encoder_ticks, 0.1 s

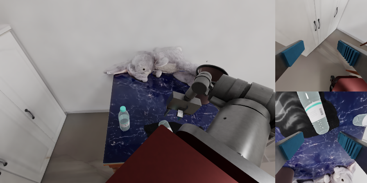R joints 87 -62 101 120 39 -107 64, 177 -500 153, 19 15 -97, 79 56 24, 74. L joints -77 -90 106 -102 19 43 -23, 461 366 68, 75 -1 -66, 0 -100 1, 74. Torso joints 250. Base. Head -46 46. Camera 32 -55 784, 48 -51 -72, -72 -69 1
3040,1338,3192,3418,2496,834,2774,74,1173,1028,3249,892,2268,2532,1790,74,250,0,0,2048,1526,2568

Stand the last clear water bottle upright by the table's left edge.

2881,1260,3069,3527,2241,943,2716,74,1173,1026,3245,914,2272,2514,1788,74,255,0,0,2048,1526,2568
